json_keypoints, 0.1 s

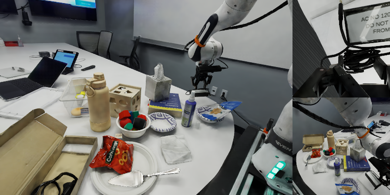R 471 -374 79, -10 -10 -99, 63 76 -14, 55. Camera 75 565 446, 63 -65 -43, -70 -71 6
{"arm": {"points": [482.9, -361.9, 198.2, 447.6, -402.2, 84.5, 495.0, -345.2, 74.2]}}

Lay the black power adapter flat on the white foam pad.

{"arm": {"points": [484.4, -365.1, 197.1, 462.9, -391.0, 80.7, 484.9, -364.4, 75.9]}}
